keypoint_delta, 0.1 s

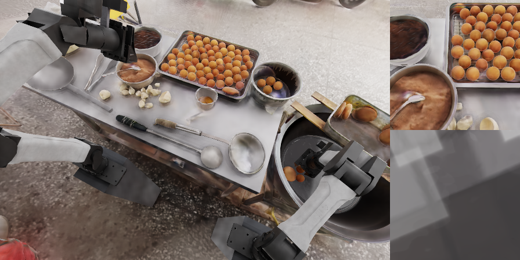R 552 924 236, 27 94 23, 67 0 -74, 54. L -219 422 481, 29 67 68, 92 1 -40, 42. Camera 946, 0 89 45, 100 0 0

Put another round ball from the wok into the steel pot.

R500500500515500483485500517 L500500500496500502504500498
